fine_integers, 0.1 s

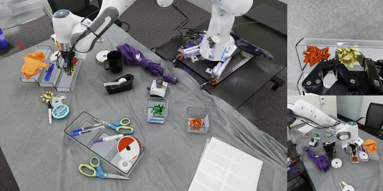R 673 -427 25, 12 -10 -99, 64 77 0, 51. Camera 898 481 852, -40 -48 -78, -77 64 0
67336,-42674,2476,10225,28171,-817,5109

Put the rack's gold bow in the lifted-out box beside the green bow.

67429,-42746,2475,10315,28121,-835,974
